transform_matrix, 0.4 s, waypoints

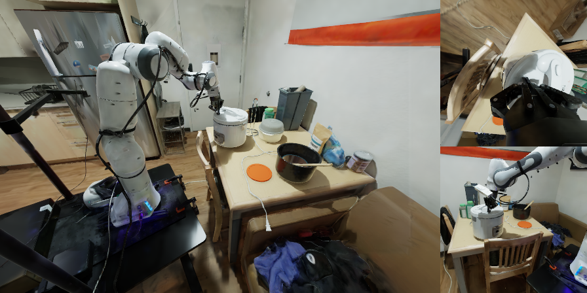R 613 289 254, 22 8 -97, 95 19 24, 0. Camera 65 -611 675, 44 70 -56, 85 -53 0
matrix: -0.203 0.953 0.223 0.613 0.978 0.189 0.085 0.289 0.039 0.236 -0.971 0.254; gripper: 0.000

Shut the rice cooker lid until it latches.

matrix: -0.186 0.960 0.208 0.622 0.982 0.172 0.083 0.287 0.044 0.220 -0.975 0.251
